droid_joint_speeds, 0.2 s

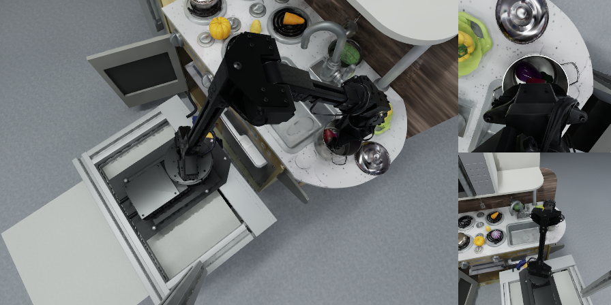R joints -25 21 13 2 56 41, 320 -140 129, 0 1 -100, -92 -40 -1, 41. Camera -4 -153 675, 16 22 -96, 81 -58 0

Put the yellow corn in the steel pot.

[-0.01, -0.12, -0.11, 0.00, 0.23, -0.01, 0.19]
